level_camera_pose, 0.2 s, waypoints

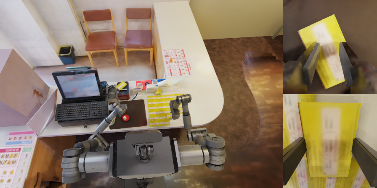R 263 1362 584, -2 100 0, 14 0 -99, 51. L -227 1363 650, -2 94 34, 100 0 6, 23. Camera 1390, -1 86 51, 100 2 0
R566841396498600500514500401051 L443841413498594534600500506023

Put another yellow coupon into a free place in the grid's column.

R570841394500600500507500400045 L443841413498594534600500506022
